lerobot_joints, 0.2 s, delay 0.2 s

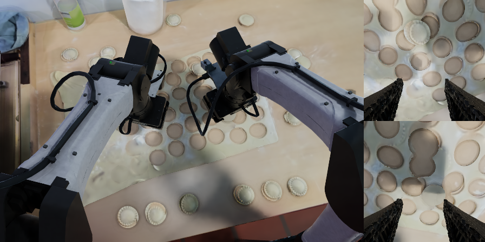R joints 12 107 77 -51 -3 -4, 364 -141 55, 13 7 -99, 28 -96 -3, 63. L joints -26 113 90 -56 0 0, 375 50 75, 16 -8 -98, -44 -90 0, 63. Camera 94 23 696, 37 -8 -92, -21 -98 0
{"right_j1.pos": 12.3, "right_j2.pos": 107.2, "right_j3.pos": 76.9, "right_j4.pos": -51.3, "right_j5.pos": -2.7, "right_j6.pos": -4.0, "right_grip.pos": 67, "left_j1.pos": -25.8, "left_j2.pos": 113.4, "left_j3.pos": 89.7, "left_j4.pos": -55.9, "left_j5.pos": -0.2, "left_j6.pos": 0.1, "left_grip.pos": 67}

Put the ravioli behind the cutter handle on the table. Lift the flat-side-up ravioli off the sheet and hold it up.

{"right_j1.pos": 10.8, "right_j2.pos": 111.7, "right_j3.pos": 80.6, "right_j4.pos": -53.9, "right_j5.pos": -0.2, "right_j6.pos": -0.4, "right_grip.pos": 67, "left_j1.pos": -24.6, "left_j2.pos": 129.5, "left_j3.pos": 107.0, "left_j4.pos": -54.4, "left_j5.pos": 0.1, "left_j6.pos": -0.4, "left_grip.pos": 67}
